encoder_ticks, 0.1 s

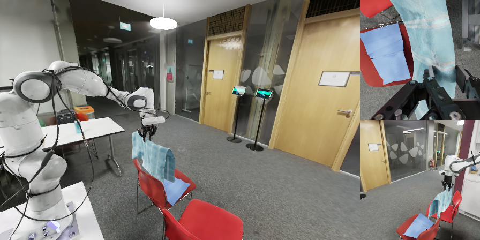R joints 32 -4 -31 -120 -2 116 -81, 528 7 1067, -2 0 -100, -99 11 2, 35. Camera 97 -784 1495, 64 71 -30, 75 -66 3
2417,1999,1692,679,2030,3371,1127,35

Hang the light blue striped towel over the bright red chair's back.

2391,1970,1666,657,2005,3373,1070,0
